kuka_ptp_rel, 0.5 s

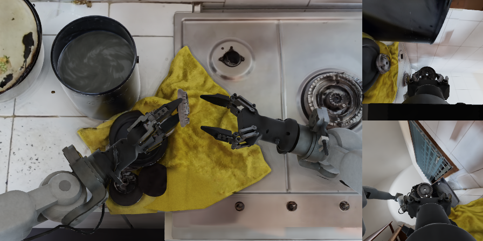R joints 1 40 -84 71 120 27 -77, 472 -62 170, 17 94 28, 87 -1 -49, 89. L joints 18 -36 57 -104 -144 -6 29, 477 -17 182, 63 -77 9, -1 10 100, 75. Camera 125 -22 1222, 30 0 -95, 1 -100 0

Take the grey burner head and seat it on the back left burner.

R: PTP_REL {A1 -2.36, A2 0.57, A3 3.24, A4 -1.02, A5 -0.79, A6 -1.06, A7 -0.53}
L: PTP_REL {A1 2.53, A2 -1.00, A3 -2.36, A4 0.71, A5 0.20, A6 0.17, A7 1.07}
L: GRIP(34.1)
